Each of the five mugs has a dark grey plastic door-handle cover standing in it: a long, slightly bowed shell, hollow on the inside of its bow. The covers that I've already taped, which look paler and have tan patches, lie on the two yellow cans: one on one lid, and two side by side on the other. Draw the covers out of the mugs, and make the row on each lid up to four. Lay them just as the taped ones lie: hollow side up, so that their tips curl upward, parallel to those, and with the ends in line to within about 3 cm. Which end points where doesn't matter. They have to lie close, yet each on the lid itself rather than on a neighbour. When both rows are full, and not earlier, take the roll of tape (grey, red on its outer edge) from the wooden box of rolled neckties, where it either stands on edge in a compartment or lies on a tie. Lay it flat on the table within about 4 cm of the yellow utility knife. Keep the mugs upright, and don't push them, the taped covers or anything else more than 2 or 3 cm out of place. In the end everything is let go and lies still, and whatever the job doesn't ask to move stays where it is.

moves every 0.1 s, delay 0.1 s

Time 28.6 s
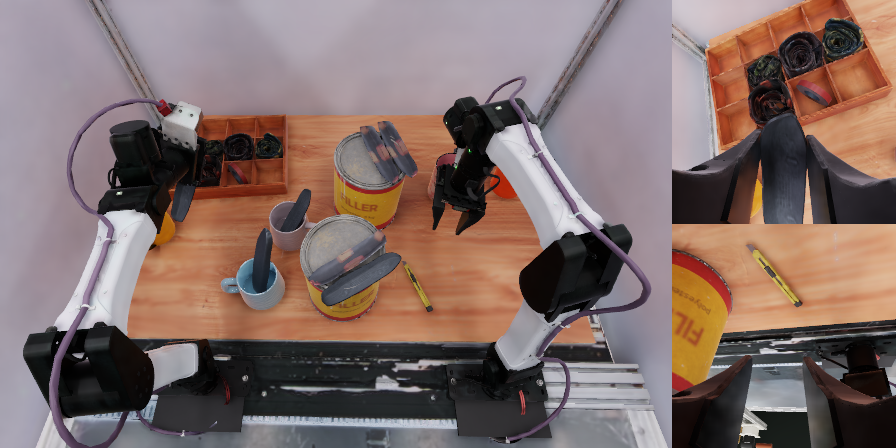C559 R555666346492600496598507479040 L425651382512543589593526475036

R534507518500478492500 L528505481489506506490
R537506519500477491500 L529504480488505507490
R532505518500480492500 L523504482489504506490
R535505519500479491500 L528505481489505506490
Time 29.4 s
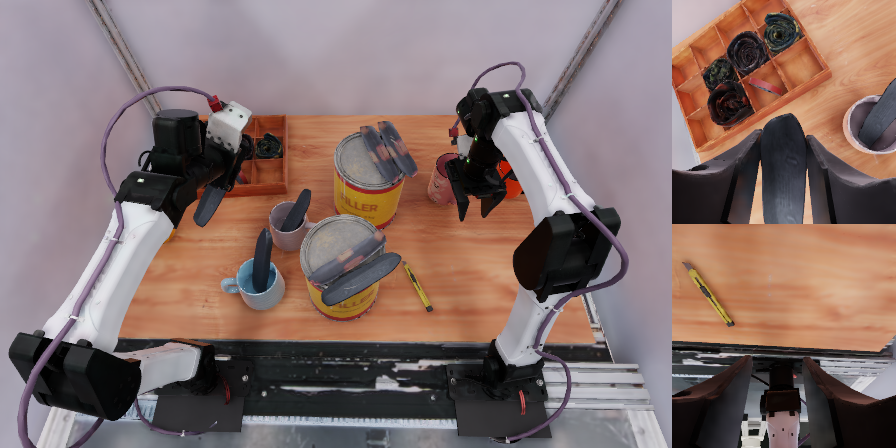C559 R570669355506600497599495515040 L446648374523555581585529457036

R532503520500480492500 L522514483487503505490
R535503522500479492500 L526513482487503506490
R536503524500477491500 L527514480487503506490
R532503523500481493500 L521512483488502506490
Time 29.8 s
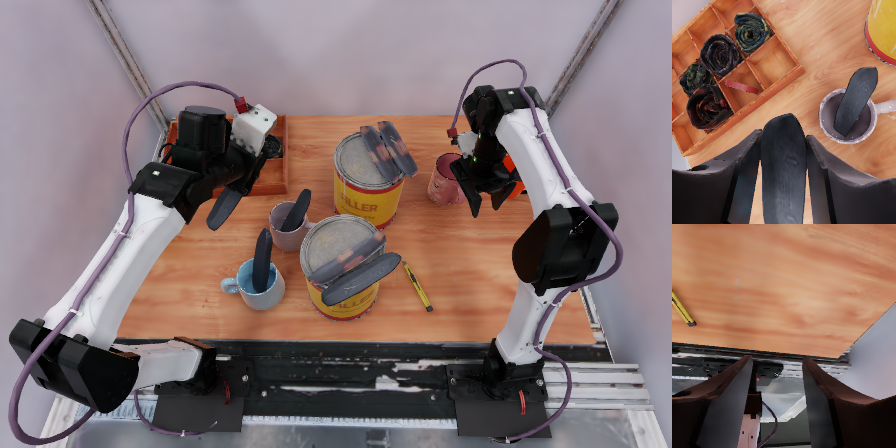C559 R578670360512599499594489532040 L456648371526561575581528449036

R534504526500479492500 L525512481488504506490
R536503527500478491500 L525512480487504507490
R531502525500481492500 L520512483488502507490
R534502527500479492500 L525512481488504507490
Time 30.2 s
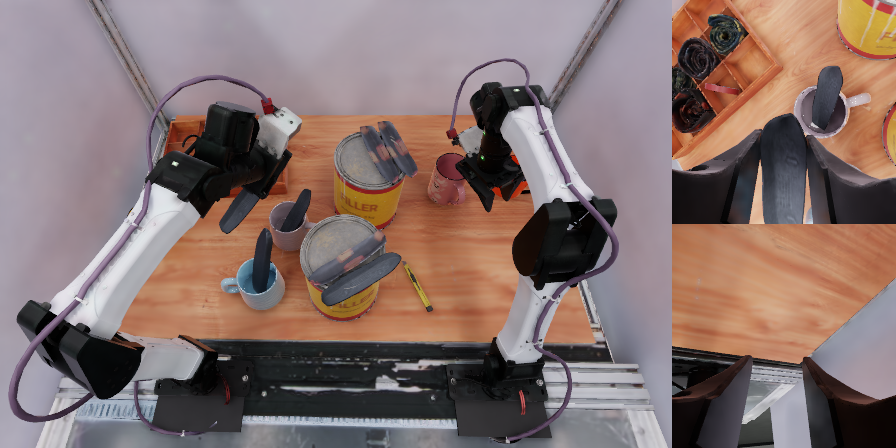C559 R585671365517598501586484548040 L467647367530567568577526442036

R536502529500478492500 L525514479487504507490
R532502525500481493500 L519512481489503507490
R535502527500480492500 L524512480489504507490
R536501529500478491500 L524513478488504508490
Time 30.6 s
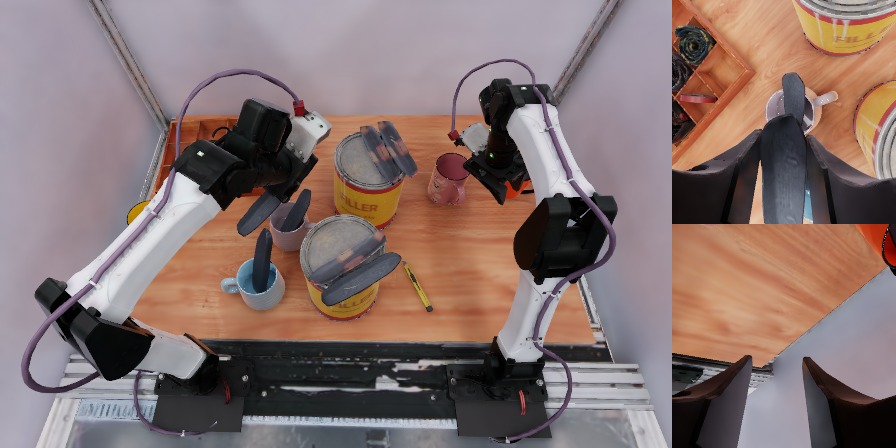C559 R593672371522597505576480562040 L478647363533572561572523434036

R531501527500480492500 L519512481490503508490
R534501529500479491500 L523513479489504508490
R537501531500478491500 L523514478489504509490
R532500527500481492500 L518512482490503509490
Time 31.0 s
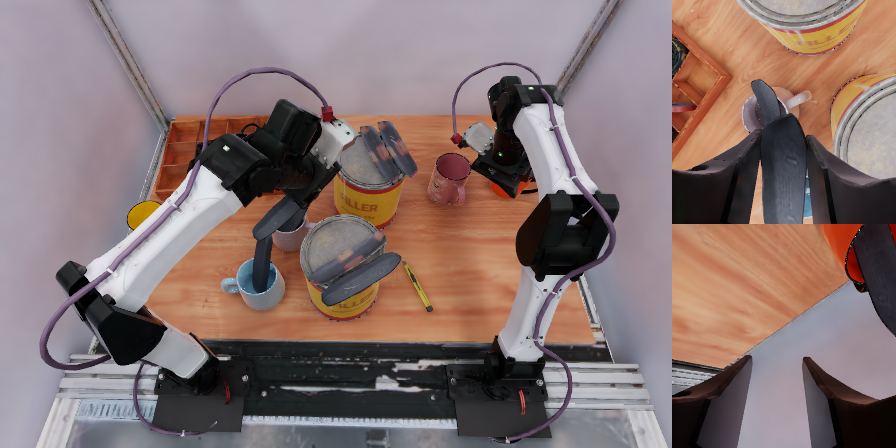C559 R600672376526596509562476575040 L488648358535576554567520428036

R535500530500480492500 L522513479490504509490
R536500531499478491500 L521515477489505509490
R532500528499481492500 L516513480490504509490
R533500528499481492500 L517514480491504509490
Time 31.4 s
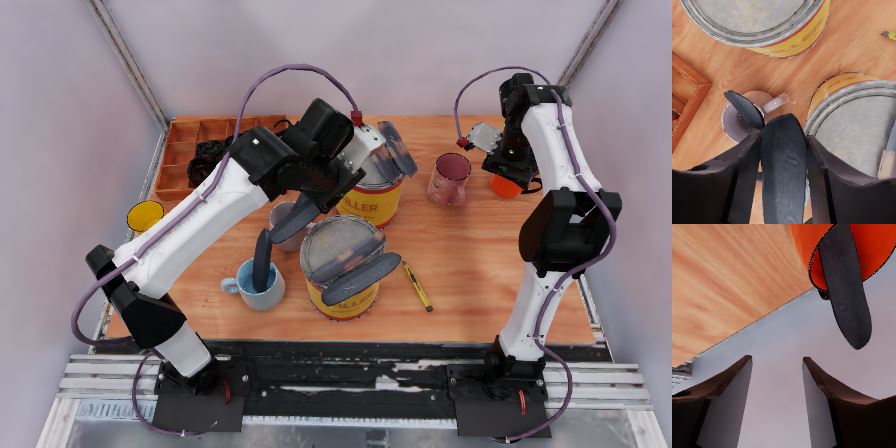C559 R607673382529595513547474584040 L498648354537580547561518423036

R532499527499481492500 L513515481491503509490
R531498527499481492500 L512514481491503508490
R526499522499486493500 L507513484492503508490
R524499520499488494500 L502513486493502507490
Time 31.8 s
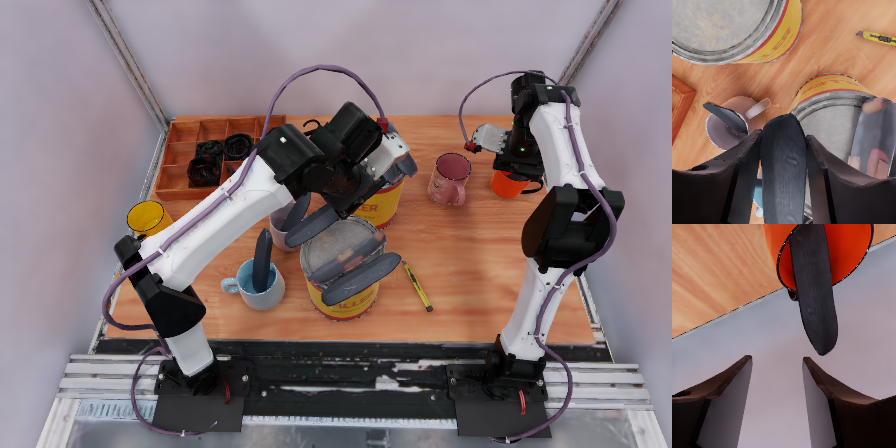C559 R614673388531593517531473591040 L506649350537583542557515419036

R521500518499489495500 L499512488494501507490
R521500516499490495500 L500512488494501507490
R520500514499491495500 L501511489494502506490
R519500514499492496500 L500512490494502507490
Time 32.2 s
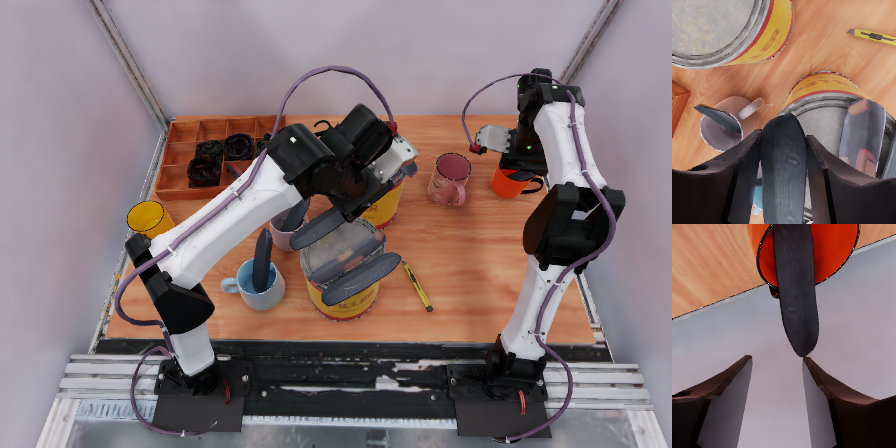C559 R617673391533593519522473594040 L508649349537584540555515418036

R518500514500493496500 L499513490494502507490
R518500514500493496500 L499512489495502507490
R517501512500494496500 L499512489495502506490
R515501510499496497500 L496511490495501506490
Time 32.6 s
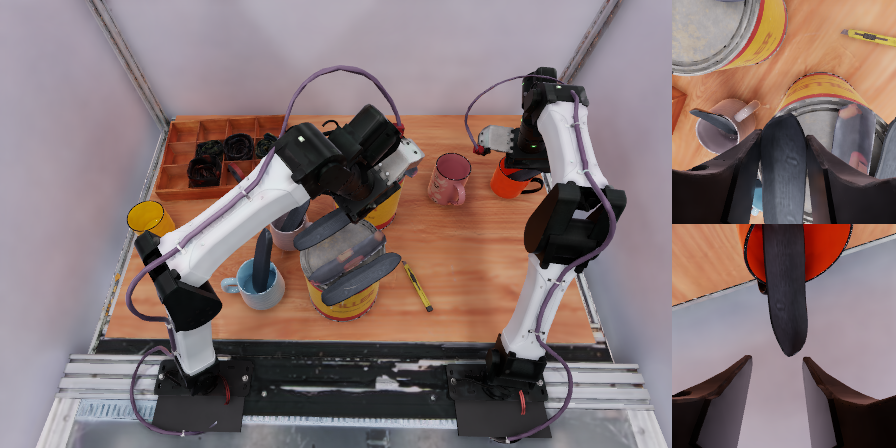C559 R620672393533592521515473595040 L510649348536585538554514417036

R513502509500497498500 L495510493496500506490
R511501507 L494510494496500506490
R510502504 L494511494496500506490
R510502504 L493512494496500506490
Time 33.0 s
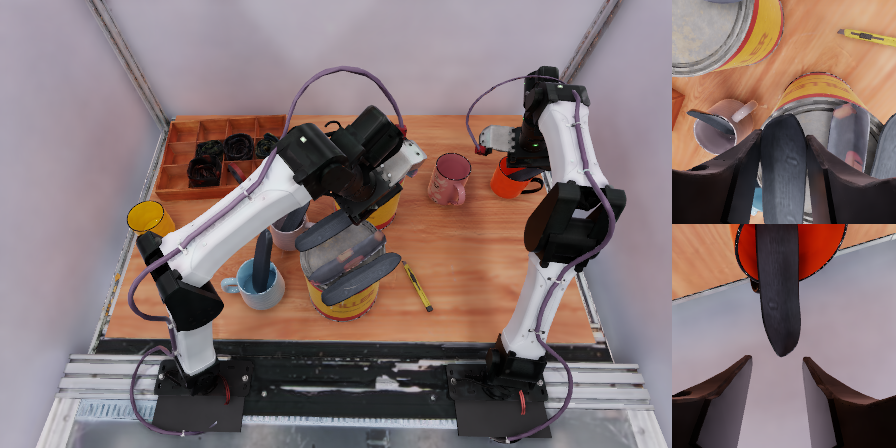C559 R621672395534592522513473595040 L511649347537585537553513417036

R510502504 L493511494496500506490
R509502504 L494510494496500505490
R506501504 L496508496497500504490
R502500504 L497504498
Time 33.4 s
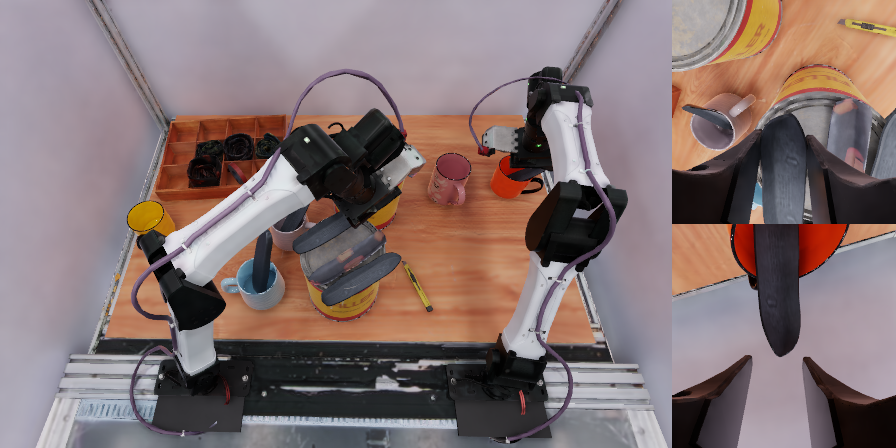C559 R623673395534592521512473596040 L510651346533588535553513416036

R500498502 L498501499
R499498501
hold
hold
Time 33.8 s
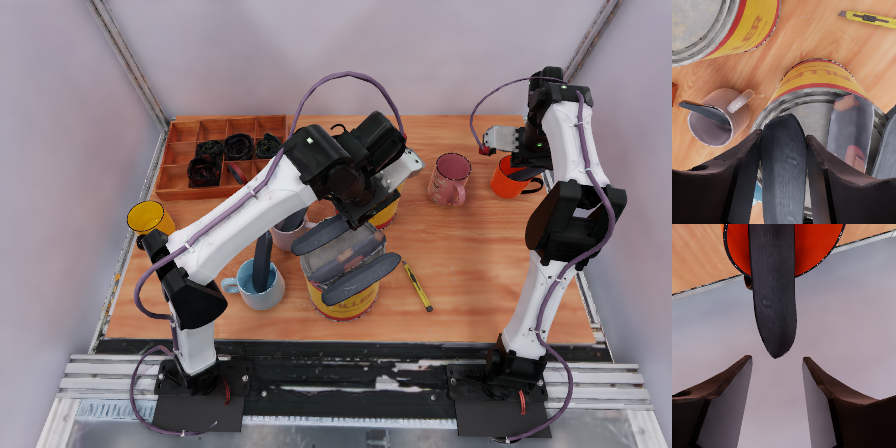C559 R623673396534591522512473596040 L509652345532589534553513416036

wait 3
R499509503498505500517 L502502500501499497490
R499516505497508501517 L503505500502498496490
R499519504496509501513 L504505499502498495490
R499524498495509502500 L505501499503499495490
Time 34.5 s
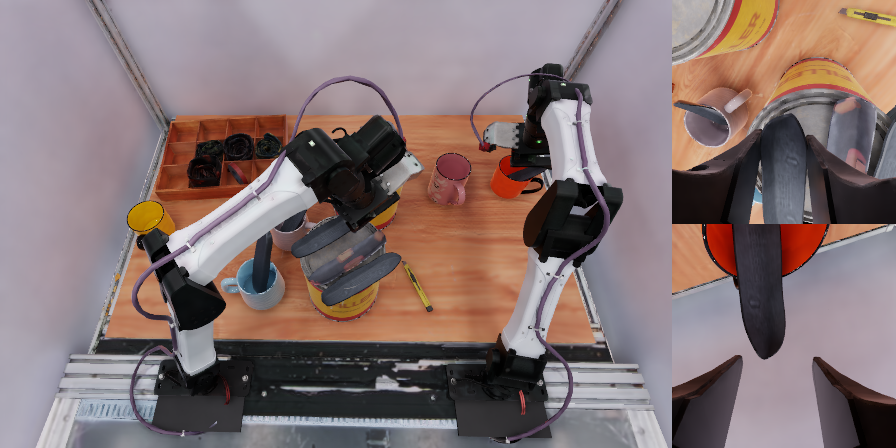C559 R624674399535591522514472595056 L509655345531589533553512416036

R498521493495507501500 L507497500504499494490
R499515495497506501500 L506497500504499495490
R499511496498505501500 L505498500503499496490
R499514497497504501500 L505499500503500496490
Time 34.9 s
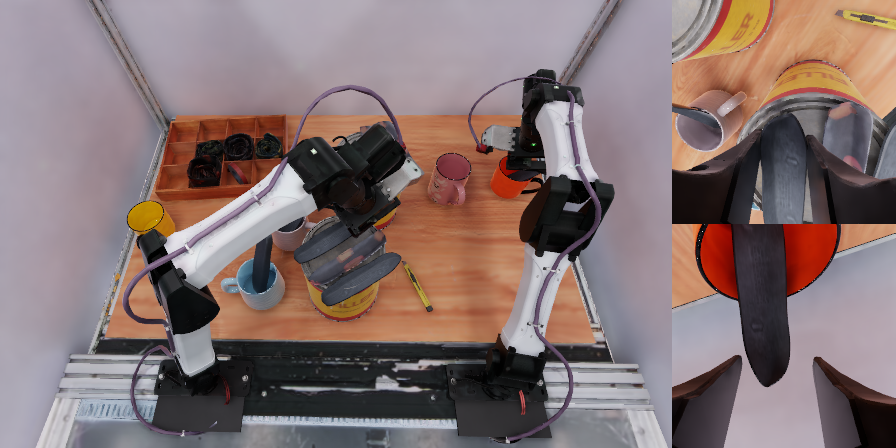C559 R625679399536592517519474595057 L510657344532589533554512417036

R500514498498503501500 L504500499503500496490
R500511498 L503499499503500497490
R500507497 L503498499503500497490
R499506497 L504496500503499496490
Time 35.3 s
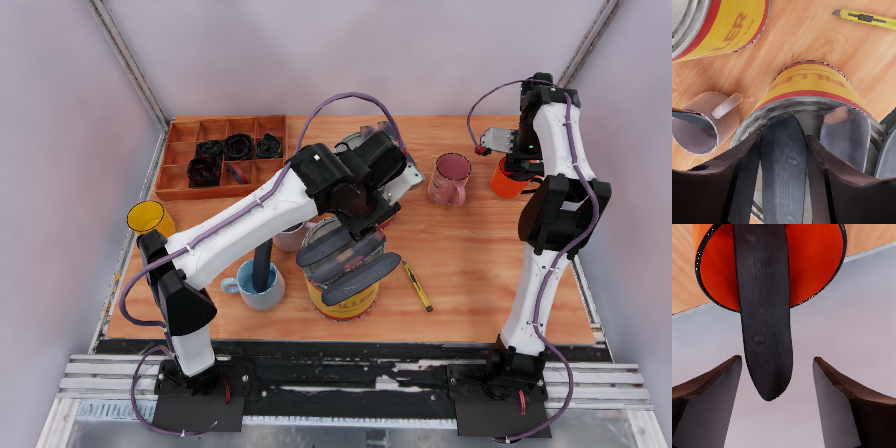C559 R625681399536592516520476595057 L511659343533589533554511416036

R499506496 L503497501503499497490
R498507495 L502497501503499497490
R498507495 L502495501503499497490
R498506495 L501495502503499498490
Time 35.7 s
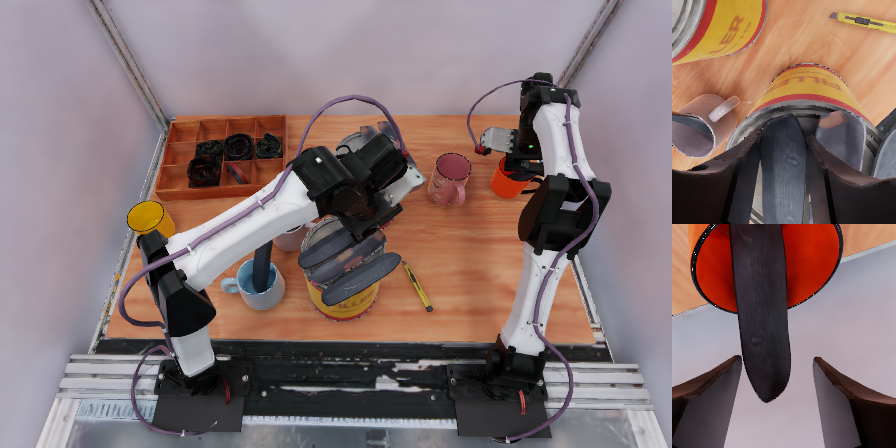C559 R625682399536592516521475595057 L511660343533588533554511416036

R499502497 L500494502503499498490
L500493502503499498490
R500498500 L500493502503499498490
R500497500 L500494502503500498490
